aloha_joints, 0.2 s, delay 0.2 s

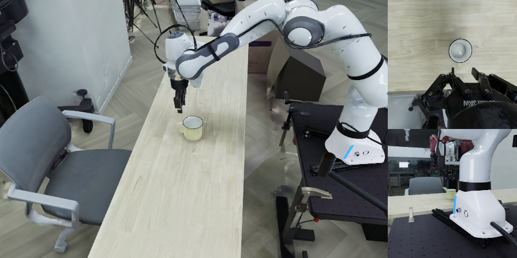R joints -5 44 -8 -85 7 126 -10, 691 -128 164, -5 1 -100, 7 100 1, 58. Camera 514 967 1008, 8 -75 -66, -99 -11 0
[-0.081, 0.760, -0.132, -1.489, 0.114, 2.204, -0.175, 0.66]

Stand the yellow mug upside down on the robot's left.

[-0.090, 0.908, -0.116, -1.340, 0.120, 2.238, -0.202, 0.66]
